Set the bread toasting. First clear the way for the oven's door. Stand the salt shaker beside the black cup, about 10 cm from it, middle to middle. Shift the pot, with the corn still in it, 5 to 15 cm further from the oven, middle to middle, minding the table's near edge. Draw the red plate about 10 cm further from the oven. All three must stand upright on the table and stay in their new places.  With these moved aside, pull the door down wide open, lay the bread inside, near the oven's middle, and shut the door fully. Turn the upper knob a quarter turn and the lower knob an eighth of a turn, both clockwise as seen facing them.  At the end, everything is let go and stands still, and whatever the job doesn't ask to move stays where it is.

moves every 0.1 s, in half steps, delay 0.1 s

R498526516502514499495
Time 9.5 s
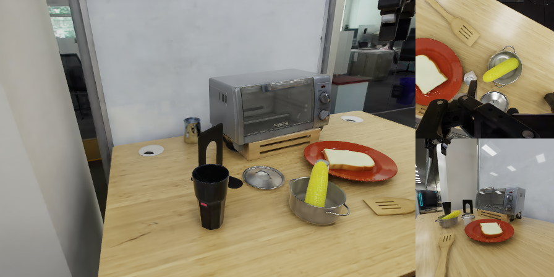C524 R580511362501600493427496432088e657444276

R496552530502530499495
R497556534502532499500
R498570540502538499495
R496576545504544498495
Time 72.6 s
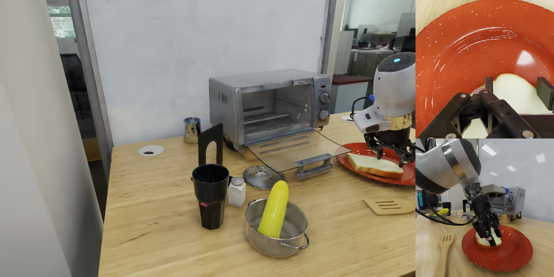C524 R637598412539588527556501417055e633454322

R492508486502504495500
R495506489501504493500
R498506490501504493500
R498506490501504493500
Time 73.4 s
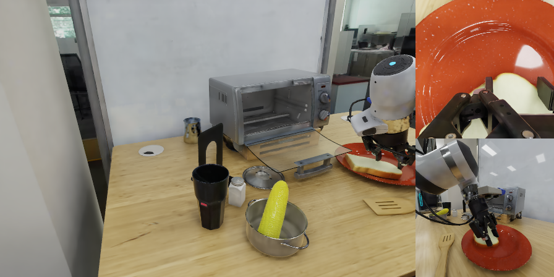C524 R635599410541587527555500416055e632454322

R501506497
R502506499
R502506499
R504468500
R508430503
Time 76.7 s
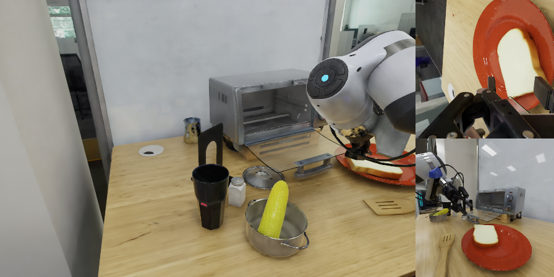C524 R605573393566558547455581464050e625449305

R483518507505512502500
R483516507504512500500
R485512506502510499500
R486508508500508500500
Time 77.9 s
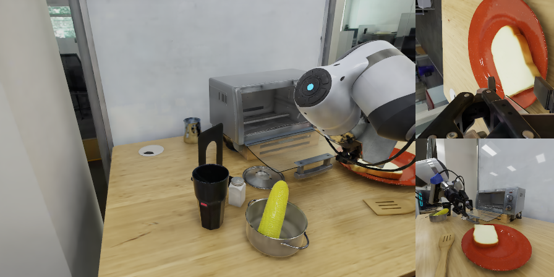C524 R602576393568558545451582470050e621451308

hold
hold
hold
hold
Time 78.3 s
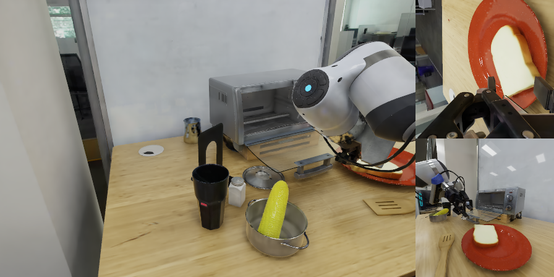C524 R602576393569557545452582469050e620452308

hold
R507526512494506511500
R510554524488512523500
R509556526488512523500
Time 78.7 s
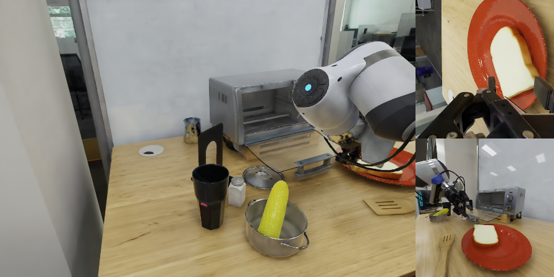C524 R603577393568559543450581468050e620452309

R509570535485514526506
R507582536484514529506
R505584531489510524505
R508582527492506517500
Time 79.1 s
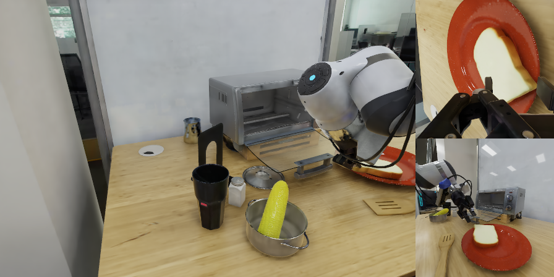C524 R606587398563571532437570467056e620454314

R511562521496502511500
R512544519499500507500
R518524521
R526514524
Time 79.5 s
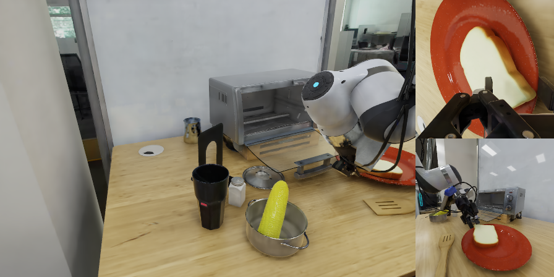C524 R609594400562573529434568467056e619457319

R529508527
R532506528
R530508524
R521508517502494504500
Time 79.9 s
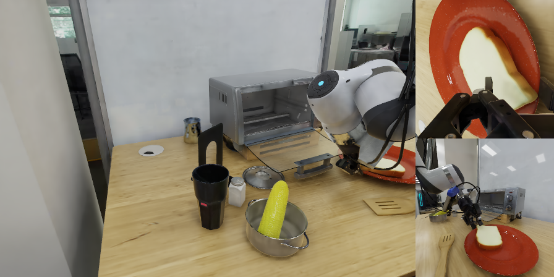C524 R613594403561574528434567468056e620457320

R516508513501494502500
R513508510501494502500
R516508511503494501500
R518508512503494503500
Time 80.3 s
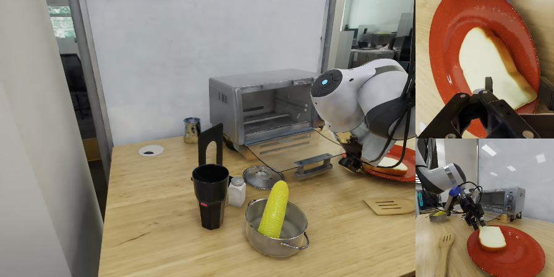C524 R615594404562574528434567468056e620457320

R519508514503494503500
R515508509502494504500
R509508505502494504500
R505508502502494504500
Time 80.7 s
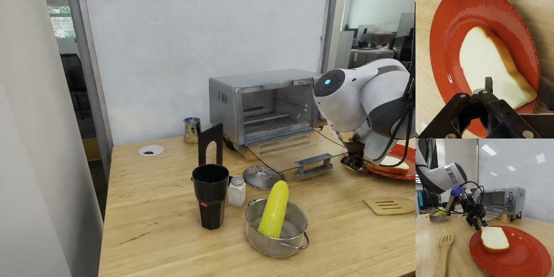C524 R618594406562574528434568468056e621457321

R503508501502494504500
R503508501502494504500
R503508501502494504500
R504508498
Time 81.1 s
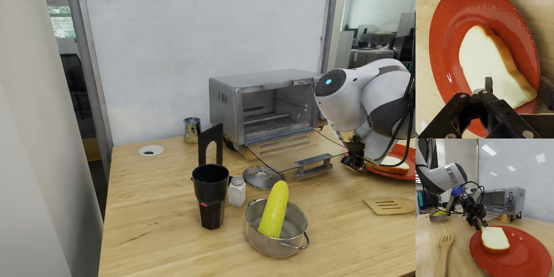C524 R618594406561574529434567467056e621457321

R503506497
R501502497
hold
hold
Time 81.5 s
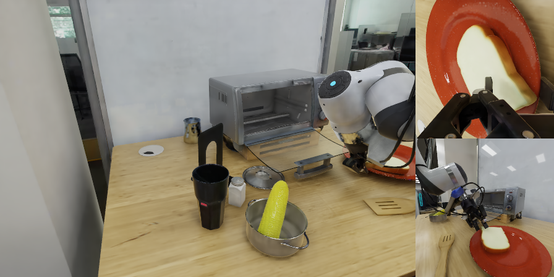C524 R618596406560575530434567465056e621457321

R499496498
R499496498
R499496498
R499496498
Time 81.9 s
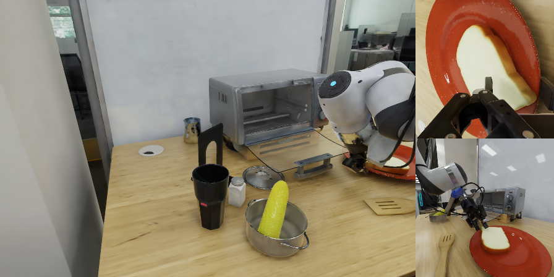C524 R618596406560574530434567466056e621457321

R499496498
hold
hold
hold
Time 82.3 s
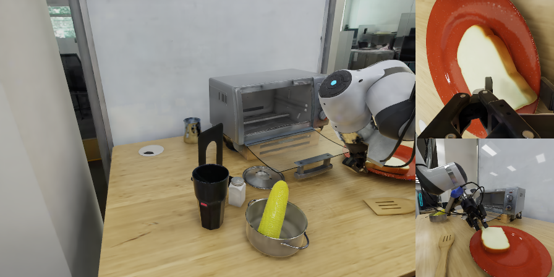C524 R618595406559575530433567467056e622456321

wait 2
R483486492
R467472484
R471442484
R485414487
R512418502498516510500
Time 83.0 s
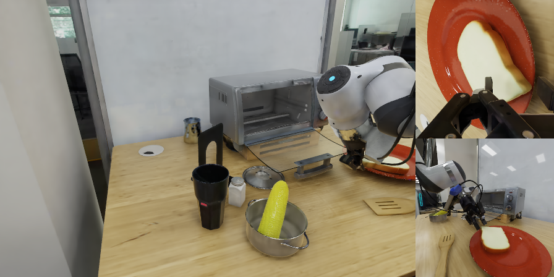C524 R615591406559574532433567467056e623455318

R534430513495526519500
R547460523495534528500
R552486530495536533500
R545508537494536537500
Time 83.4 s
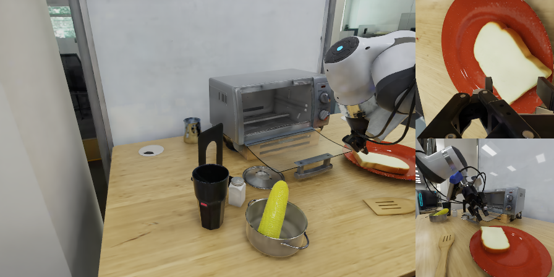C524 R618581408555579526424561478056e629451314

R537518540494536537500
R533520547496536537500
R531518552499536538500
R529520557499536538500
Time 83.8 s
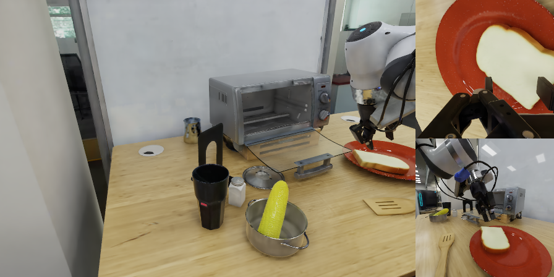C524 R625582412543589516411545495056e633451315

R530524559499536538500
R531526561499534538500
R532528563499534538500
R533528562501534537500
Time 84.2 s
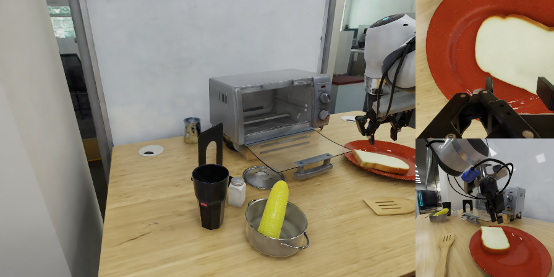C524 R631584418526596509404524516056e636452318

R534528564501534537500
R530538563500534535500
R526548561500532535500
R513546551500520524500
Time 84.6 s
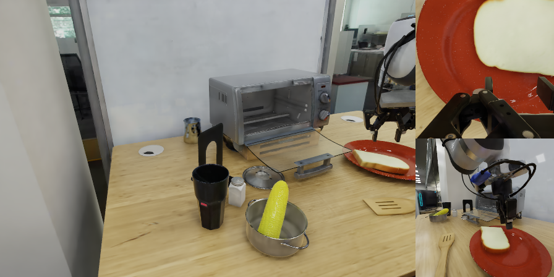C524 R637586423512599507406509533056e638453322

R504552540500510515500
R494554531500502509500
R487554525499500507500
R489550524499498507500
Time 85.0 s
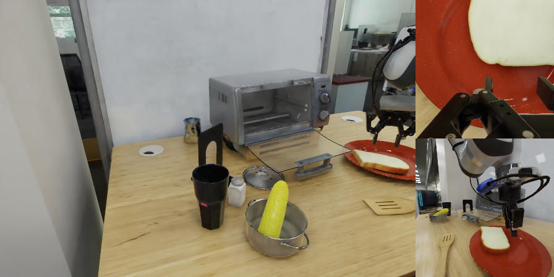C524 R639591426505600507409502541056e639456327

R493542525
R497538523
R497534523
R496534521501498506500
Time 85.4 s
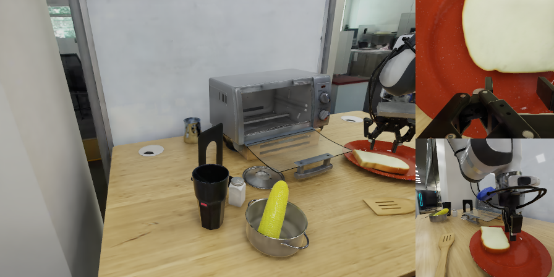C524 R639596426504600507409501541056e639458330

R496534521501498506500
R495532519501498506500
R497526519
R495520519
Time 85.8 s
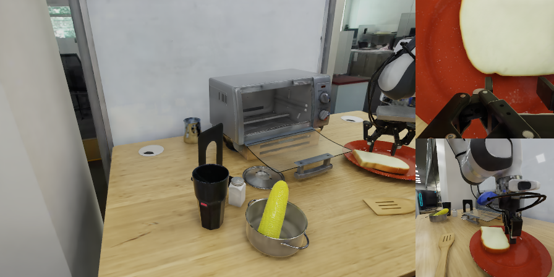C524 R639598426504600507409500541056e638459331

R495516519
R495516519
R498514516
R499512513
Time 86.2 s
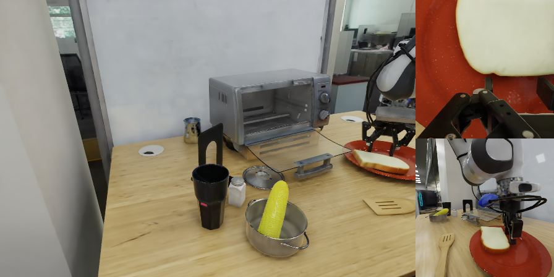C524 R638600428502600507409499541056e638460333

R500508509
R500502504
hold
R499496498
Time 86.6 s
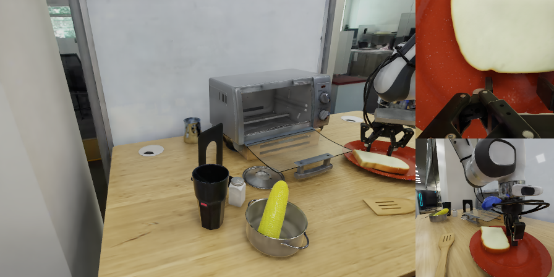C524 R638601429501600507408499540056e638461334

R500496496
R500496496
R500496496
R500496496
R500496496
R500496496
R500496496
R500496496
R500496496
R500498496
R499498494
R499500494
R499500494
R499500494
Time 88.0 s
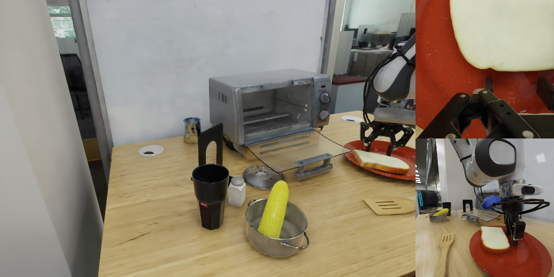C524 R638601429501600507408498540056e638461334

R500500496
hold
hold
hold
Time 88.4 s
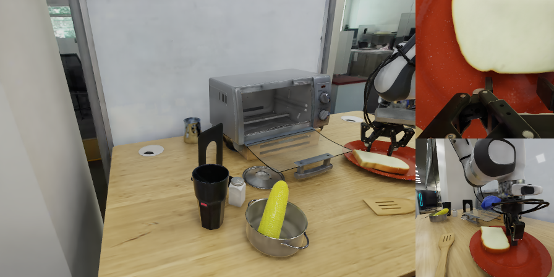C524 R638601428501600507408498540056e639461334

hold
R494502492
R490502482502500504500
R484500472
R481498467
R480494465
R480494465
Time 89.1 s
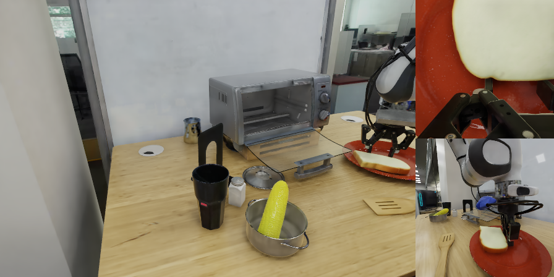C524 R636601424500600506408498540056e639459332

R483494475
R481494478
R483494481
R486494482505504502500
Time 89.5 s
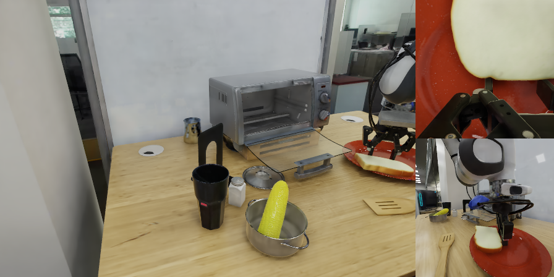C524 R634600420500600506408497539056e639457329

R488494488505504502500
R489494490505504502500
R486494489
R486494489
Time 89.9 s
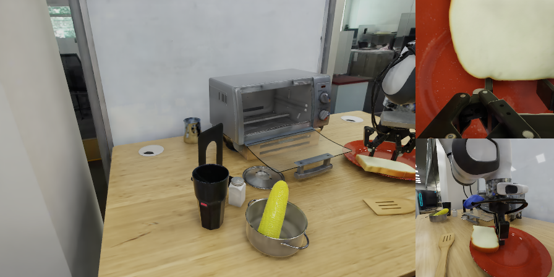C524 R634600417499600507408496539056e639456327

R484494487
R485496491
R489498496
R492498501
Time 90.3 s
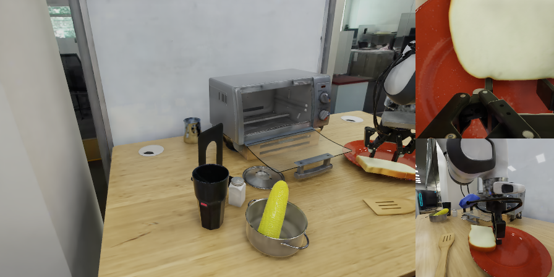C524 R632599415499600507408496538056e639455326

R493498505
R494498507
R494500507
R495500504
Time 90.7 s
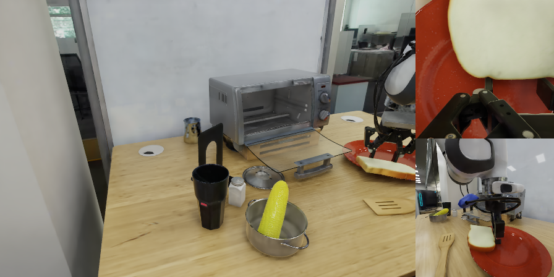C524 R632599415499600508408496539056e639455325

R497500503
hold
hold
hold
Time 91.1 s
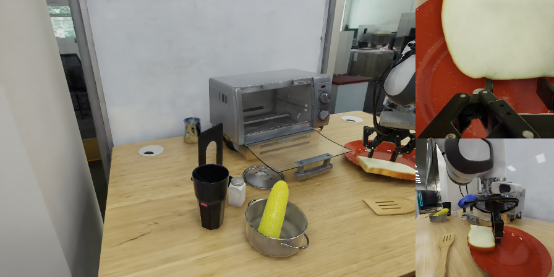C524 R631599415498600509409495540056e638455325

hold
R505464502
R508428503
R499408494499490487500
R489400479497482477500
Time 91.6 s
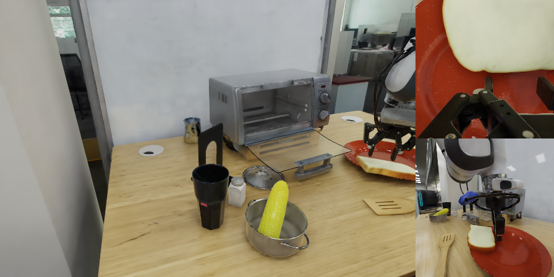C524 R632595417499599510409495540056e639454323

R477420467495476467500
R471446458494472461500
R474470455494472457500
R477482458495470454500
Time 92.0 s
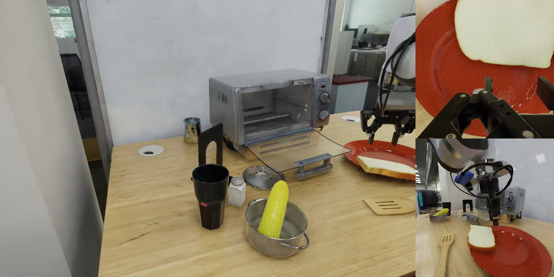C524 R626583412514598510404511527056e638449314

R481486460495470454500
R482484464495470454500
R481482467498470455500
R480480469498470455500
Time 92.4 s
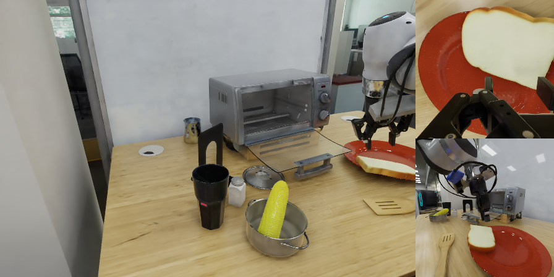C524 R621582407531594512405529513056e636449311

R478478470499470452500
R477476473499470452500
R477474477501470452500
R476474480501470452500
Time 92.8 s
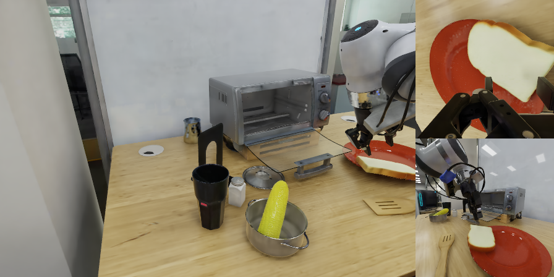C524 R616581400547587517412548498056e633449310

R473476483501470452495
R472478486501470452495
R469486489501470452495
R468490492503470451500
